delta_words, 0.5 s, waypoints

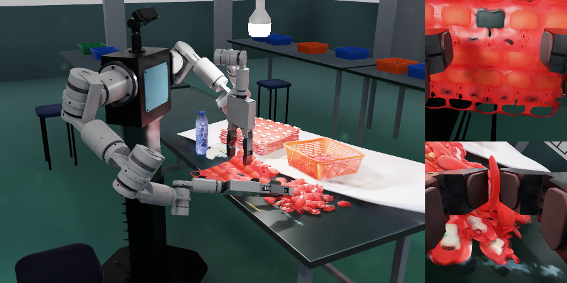R 314 808 1619, 97 17 18, 24 -49 -83, 17. L 119 765 1879, -2 100 2, 53 2 -85, 102. Camera 865, 0 34 94, 100 0 0

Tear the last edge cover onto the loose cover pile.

R right 14 up 3 away 7 tipaway 0 open 1
